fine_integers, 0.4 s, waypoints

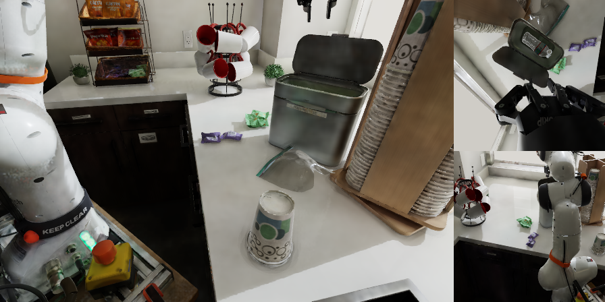R 642 -298 379, 26 -6 -96, -42 89 -17, 45. Camera -64 -502 407, 68 48 -55, 58 -81 0
64226,-29801,37940,-6577,28130,-1685,4459

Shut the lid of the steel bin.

71110,-31622,38277,-510,27526,-580,4500
